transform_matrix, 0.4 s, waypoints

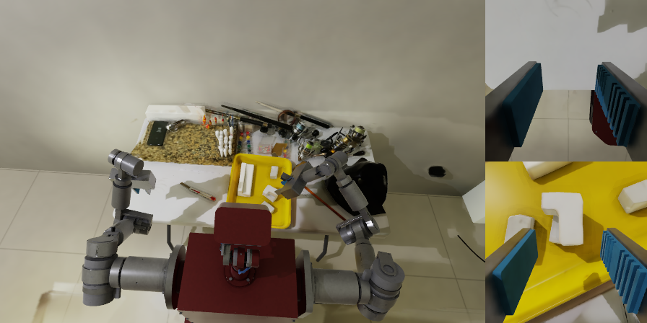R 454 -156 118, 22 40 -89, 88 -48 -1, 46. L 380 418 152, 13 0 -99, 0 -100 0, 38. Camera -165 0 1211, 56 1 -83, 6 -100 2
right matrix: 0.431 0.876 0.217 0.454 0.777 -0.482 0.404 -0.156 0.459 -0.005 -0.889 0.118; gripper: 0.046
left matrix: 0.991 -0.004 0.130 0.380 -0.004 -1.000 0.000 0.418 0.130 -0.001 -0.991 0.152; gripper: 0.038

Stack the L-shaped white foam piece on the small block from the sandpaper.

right matrix: 0.406 0.875 0.265 0.453 0.737 -0.485 0.471 -0.165 0.540 0.005 -0.842 0.152
left matrix: 0.991 -0.005 0.130 0.380 -0.005 -1.000 0.000 0.418 0.130 -0.001 -0.992 0.153; gripper: 0.039
